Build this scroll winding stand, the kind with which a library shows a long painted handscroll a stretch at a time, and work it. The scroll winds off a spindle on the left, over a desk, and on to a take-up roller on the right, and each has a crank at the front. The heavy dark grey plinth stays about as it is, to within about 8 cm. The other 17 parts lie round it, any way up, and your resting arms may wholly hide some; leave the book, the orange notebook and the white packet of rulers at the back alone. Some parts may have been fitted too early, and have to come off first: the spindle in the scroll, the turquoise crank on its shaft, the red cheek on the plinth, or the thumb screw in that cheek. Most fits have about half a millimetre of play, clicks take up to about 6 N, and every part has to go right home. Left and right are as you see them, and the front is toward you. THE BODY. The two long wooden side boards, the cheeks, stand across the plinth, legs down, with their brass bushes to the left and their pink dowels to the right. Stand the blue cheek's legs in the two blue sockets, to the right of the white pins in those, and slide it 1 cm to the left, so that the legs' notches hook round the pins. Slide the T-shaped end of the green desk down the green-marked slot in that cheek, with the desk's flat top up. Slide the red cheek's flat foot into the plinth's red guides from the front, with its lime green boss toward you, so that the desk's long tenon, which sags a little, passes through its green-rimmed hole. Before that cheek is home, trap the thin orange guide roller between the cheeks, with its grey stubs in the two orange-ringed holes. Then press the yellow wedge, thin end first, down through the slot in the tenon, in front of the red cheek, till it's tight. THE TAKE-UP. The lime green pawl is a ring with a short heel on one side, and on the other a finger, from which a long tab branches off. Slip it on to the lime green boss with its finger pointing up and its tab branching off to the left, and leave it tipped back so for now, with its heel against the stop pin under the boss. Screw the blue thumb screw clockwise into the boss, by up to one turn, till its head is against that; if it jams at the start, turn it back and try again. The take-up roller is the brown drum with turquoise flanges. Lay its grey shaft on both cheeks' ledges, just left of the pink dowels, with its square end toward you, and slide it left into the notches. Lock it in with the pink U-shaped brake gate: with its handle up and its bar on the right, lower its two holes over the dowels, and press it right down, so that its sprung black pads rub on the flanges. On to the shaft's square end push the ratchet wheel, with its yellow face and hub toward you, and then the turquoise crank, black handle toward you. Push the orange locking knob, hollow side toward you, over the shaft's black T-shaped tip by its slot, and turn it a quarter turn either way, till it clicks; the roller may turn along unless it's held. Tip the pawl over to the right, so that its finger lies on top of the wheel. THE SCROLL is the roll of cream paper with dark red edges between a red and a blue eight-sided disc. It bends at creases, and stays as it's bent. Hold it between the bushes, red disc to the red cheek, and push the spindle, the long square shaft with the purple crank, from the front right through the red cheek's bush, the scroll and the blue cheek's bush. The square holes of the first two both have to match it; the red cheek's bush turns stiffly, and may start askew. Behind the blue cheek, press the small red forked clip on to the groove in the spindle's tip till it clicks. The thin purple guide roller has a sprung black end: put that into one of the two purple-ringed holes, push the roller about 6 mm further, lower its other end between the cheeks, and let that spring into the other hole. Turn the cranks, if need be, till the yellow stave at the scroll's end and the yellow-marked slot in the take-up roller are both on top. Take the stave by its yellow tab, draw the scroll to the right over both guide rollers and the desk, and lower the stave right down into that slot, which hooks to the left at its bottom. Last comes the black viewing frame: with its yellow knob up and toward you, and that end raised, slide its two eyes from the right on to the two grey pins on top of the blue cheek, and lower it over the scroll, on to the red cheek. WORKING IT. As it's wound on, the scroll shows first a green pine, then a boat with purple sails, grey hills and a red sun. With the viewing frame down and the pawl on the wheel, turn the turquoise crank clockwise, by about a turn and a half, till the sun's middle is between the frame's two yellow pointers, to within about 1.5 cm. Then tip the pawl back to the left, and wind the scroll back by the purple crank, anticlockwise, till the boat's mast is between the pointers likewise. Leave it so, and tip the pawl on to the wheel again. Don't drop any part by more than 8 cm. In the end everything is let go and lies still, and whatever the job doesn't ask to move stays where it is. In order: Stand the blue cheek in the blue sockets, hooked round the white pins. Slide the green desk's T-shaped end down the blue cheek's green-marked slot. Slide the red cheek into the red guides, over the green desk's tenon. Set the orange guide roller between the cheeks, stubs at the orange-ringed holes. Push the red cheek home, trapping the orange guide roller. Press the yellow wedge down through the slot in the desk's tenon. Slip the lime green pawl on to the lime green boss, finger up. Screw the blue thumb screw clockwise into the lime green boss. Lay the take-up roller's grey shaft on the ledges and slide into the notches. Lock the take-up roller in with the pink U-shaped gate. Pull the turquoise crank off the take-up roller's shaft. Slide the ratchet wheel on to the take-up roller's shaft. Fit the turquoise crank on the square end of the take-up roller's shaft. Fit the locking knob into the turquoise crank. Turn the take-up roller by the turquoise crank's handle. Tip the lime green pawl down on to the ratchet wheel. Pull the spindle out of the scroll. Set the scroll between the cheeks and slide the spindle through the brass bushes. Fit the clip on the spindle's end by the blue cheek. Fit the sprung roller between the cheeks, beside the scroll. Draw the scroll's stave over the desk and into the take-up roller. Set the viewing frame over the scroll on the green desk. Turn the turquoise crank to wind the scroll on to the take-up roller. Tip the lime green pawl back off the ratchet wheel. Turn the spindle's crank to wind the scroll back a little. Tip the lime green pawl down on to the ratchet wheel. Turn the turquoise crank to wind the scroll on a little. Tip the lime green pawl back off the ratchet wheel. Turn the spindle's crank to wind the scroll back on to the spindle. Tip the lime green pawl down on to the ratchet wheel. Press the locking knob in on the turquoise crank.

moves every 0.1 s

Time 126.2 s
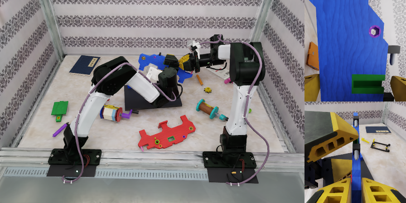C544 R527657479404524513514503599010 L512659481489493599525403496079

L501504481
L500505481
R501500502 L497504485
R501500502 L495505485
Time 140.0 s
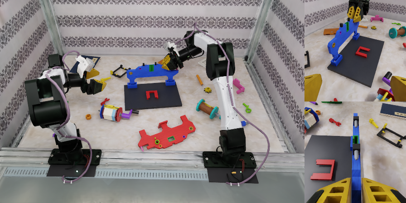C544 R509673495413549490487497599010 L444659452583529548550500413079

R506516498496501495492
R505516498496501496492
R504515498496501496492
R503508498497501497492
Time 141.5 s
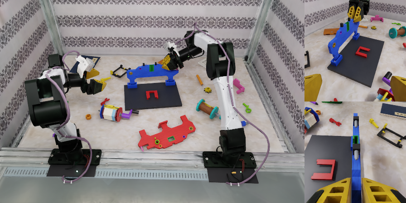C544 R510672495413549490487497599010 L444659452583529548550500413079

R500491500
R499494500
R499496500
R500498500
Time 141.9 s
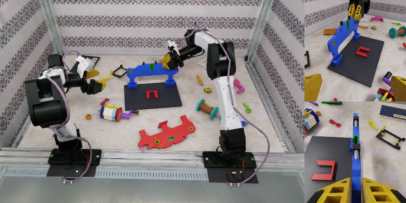C544 R510670495413549490487495599010 L444659452583529548550500413079

R500498501
R500498500
hold
R499498501
R499498501
R499498501
R499498501
R499498501
hold
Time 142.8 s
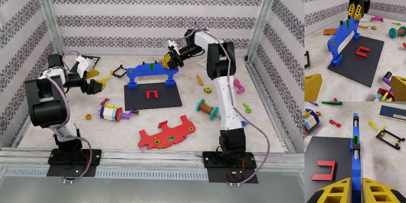C544 R510670495413549491487495599010 L444659452583529548550500413079

hold
hold
R501501499497500499492
R504502499494501499492
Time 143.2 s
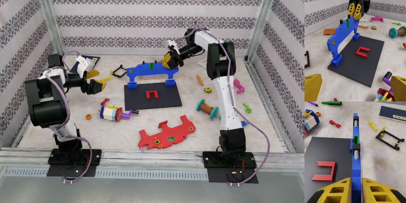C544 R510668495413549491487495599010 L444659452583529548550500413079

R503503499494501499492
R503510499493501499492
R503515499493501499492
R503516501494501499492
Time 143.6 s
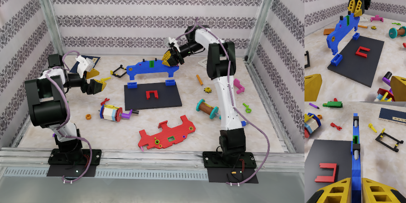C544 R510666494413549490487496599010 L444659452583529548550500413079

R502516501495501499492
R502516502495501499492
R502516502496501499492
R501515502496500499492
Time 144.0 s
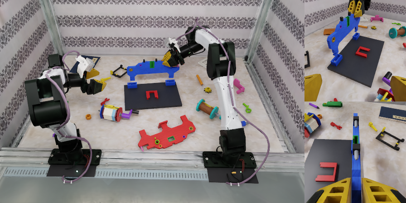C544 R510668495413549490487498599010 L444659452583529548550500413079

R501512501497500499492
R500506500
hold
R500498499
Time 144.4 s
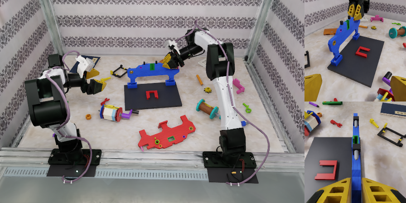C544 R510671495414549489487501599010 L444659452583529548550500413079

R500498499
R500498499
R500498499
R500498499
R500498499
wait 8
R500498500
R500498500
R500501500
R500504500
R500505500
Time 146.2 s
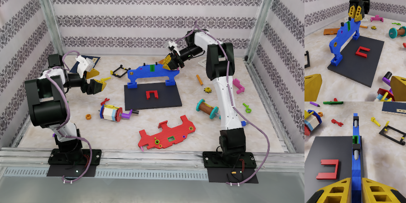C544 R511672494414549488487503599010 L444659452583529548550500413079

R500501502503500501492
R500499504504500501492
R500499504503500500492
R499499504503500500492
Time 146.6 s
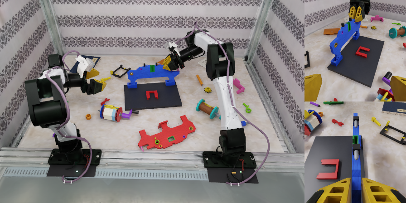C544 R511672494414549488487503599010 L444659452583529548550500413079

R499499504503500500492
R500499504503500500492
R500499504503500500492
R500499503
R500499502
hold
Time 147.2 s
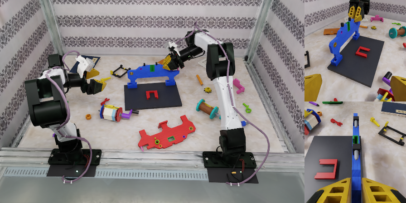C544 R510672495413549489487501599010 L444659452583529548550500413079

hold
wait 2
R499500500
R499501500500500501492
R499502500
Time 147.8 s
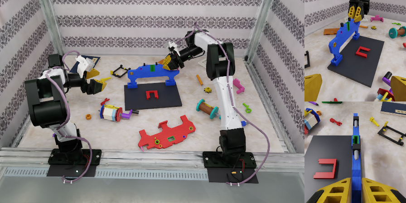C544 R510673495414549489487500599010 L444659452583529548550500413079

R500503500
R500507498500500500492
R501511496501500499492
R501510496
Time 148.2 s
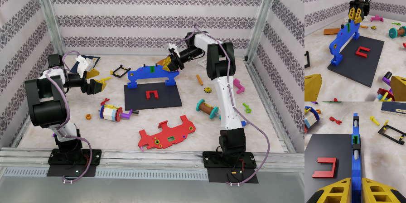C544 R511674495413549490487499599010 L444659452583529548550500413079

R503509499499501500492
R504508501496501500492
R503508501496500500492
R502506502495500499492
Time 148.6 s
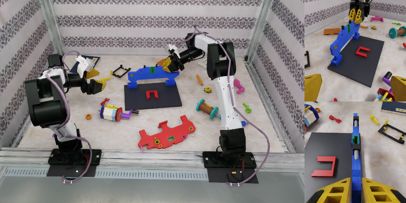C544 R511675495414549490487498599010 L444659452583529548550500413079

R500506503493500497492
R500507501495501496492
R499511499497501495492
R501516499497501497492
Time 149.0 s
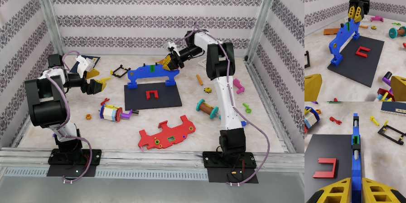C544 R510673495414550489487500599010 L444659452583529548550500413079

R503516500497501499492
R504513501
R503511500
R502509499497501499492
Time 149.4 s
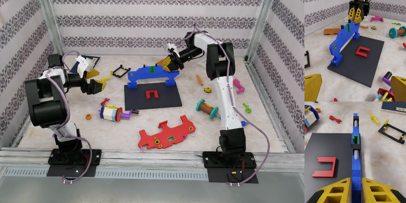C544 R510674495414550489487500599010 L444659452583529548550500413079

R502509499497501499492
R502509499497501499492
R502508499
R502507499
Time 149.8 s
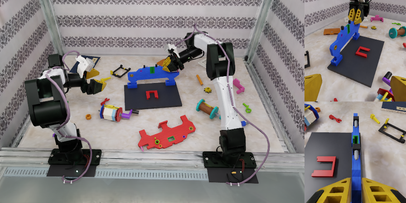C544 R510675495414550489487500599010 L444659452583529548550500413079

R502506499
R502505499
R502505499
R502504499
R502504499
R501504499
R501504499
R501504499
R501504499
R501504499
R501504499
R501504499
R501504499
R501503499
R501503499
R501503499
R501503499
R501503499
R501506499499500500492
R501509499500500501492
R501510499
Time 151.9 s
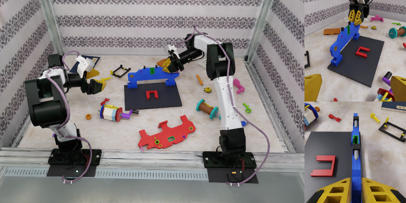C544 R511677495414549489488500599010 L444659452583529548550500413079

R501507500
R500505500499500499492
R500505500
R500504500
R500504500
R500504500
R500504500
R500504500
R500504500
R500504500
R500504500
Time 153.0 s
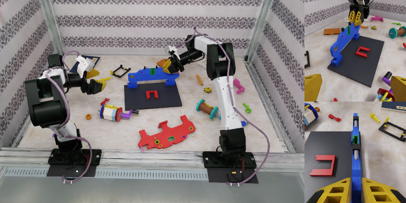C544 R511678495413549489488500599010 L444659452583529548550500413079

R500504500
R500504500
R500504499
R500504499
R500504499
R500504500
R500503500
R500503499
R500503499
R498503499
R497503499
R493501498
R489500497499499501492
R489500497
R487499497499499502492
R485498496
R482498496499498503492
R481497495499498503492
R480497495500498503492
R479497495500498503492
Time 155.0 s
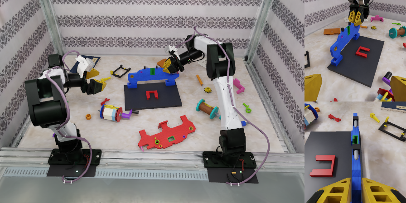C544 R511678495413549489488501599010 L444659452583529548550500413079

R479497495500498503492
R480497495500498503492
R480497495500498503492
R480498495500498503492
R480497495500498503492
R480497495500498503492
R480497495500498503492
R480497495500498503492
R480497495500498503492
R480498495500498503492
R480497495500498503492
R480498495500498503492
R480497495500498503492
R480497495500498503492
R488501497500499501492
R496504498500500499492
R496504498
R490502496500499501492
R484500494500498503492
R484500494500498503492
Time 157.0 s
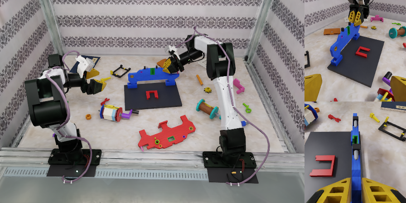C544 R511678495413549489488501599010 L444659452583529548550500413079

R481499494500498503492
R478497493499497504492
R475496492499497504492
R473495491499497504492
R471495491499497504492
R469495491500497504492
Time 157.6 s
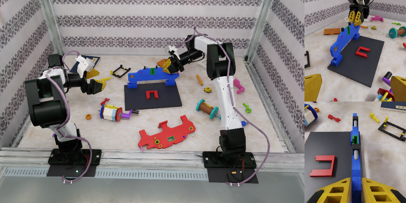C544 R511678495413548490489501599010 L444659452583529548550500413079

R469495491500496504492
R470496491499496504492
R472496491499496505492
R477496492499497505492
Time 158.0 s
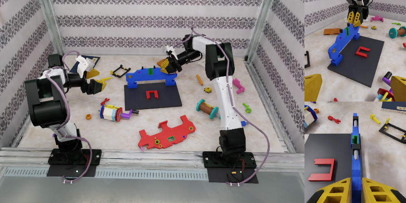C544 R508678495413549489488501599010 L444659452583529548550500413079

R480496492499497505492
R480495492500497504492
R480495492500497504492
R480496492499497504492
R480495492499497504492
R480495492500497504492
R480495492500497504492
R480496492499497504492
R480496492500497504492
R480495492500497504492
R493490499501499504492
R504486505503501503492
R505485506504501503492
R504485505504501503536
R502485504504501503536
R501484505504500504526
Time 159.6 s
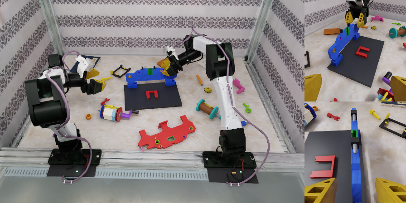C544 R510679495415551490491504599044 L444659452583529548550500413079

R497481505506499506500
R493479504507498507500
R492477505509498508500
R493476506509498508500
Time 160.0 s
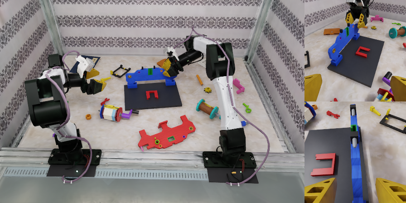C544 R510680495415552490491506599044 L444659452583529548550500413079

R493477505509498508500
R502478497505496506500
R510481492502495504500
R516484487499495502500
